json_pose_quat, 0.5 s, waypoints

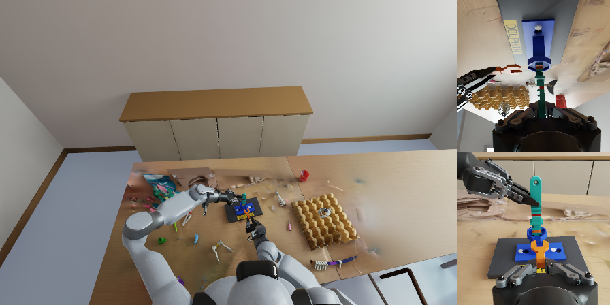R 489 -59 88, 84 17 -52, 20 -98 1, 14. L 576 -33 153, 18 -84 -51, 98 21 0, 12. Camera -54 53 1290, 66 -1 -75, -4 -100 -2
{"right": {"position": [0.489, -0.059, 0.088], "rotation": [0.046, -0.866, -0.088, -0.490], "gripper": 0.014}, "left": {"position": [0.576, -0.033, 0.153], "rotation": [0.383, 0.545, 0.678, -0.311], "gripper": 0.012}}

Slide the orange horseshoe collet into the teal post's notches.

{"right": {"position": [0.501, -0.053, 0.092], "rotation": [0.046, -0.865, -0.089, -0.492], "gripper": 0.000}, "left": {"position": [0.576, -0.033, 0.154], "gripper": 0.000}}
